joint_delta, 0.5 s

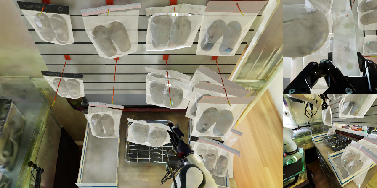R joints -12 -43 -19 -142 84 130 -10, 471 -126 568, 89 45 -4, 5 -2 100, 46. Camera -16 2 1504, 59 2 -80, 3 -100 0

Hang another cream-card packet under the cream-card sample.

R504582431611478430496460
